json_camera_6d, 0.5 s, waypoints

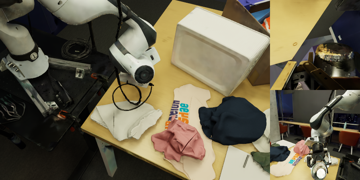R -5 -176 980, -10 -36 93, -95 -25 -20, 71. Camera 794, 0 -61 -79
{"arm": {"position": [-0.005, -0.176, 0.980], "rotation": [-0.304, 0.898, 0.318, -0.947, -0.248, -0.205], "gripper": 0.071}}

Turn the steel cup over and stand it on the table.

{"arm": {"position": [0.046, -0.170, 1.095], "rotation": [0.006, 0.909, 0.417, -1.000, 0.017, -0.022], "gripper": 0.032}}
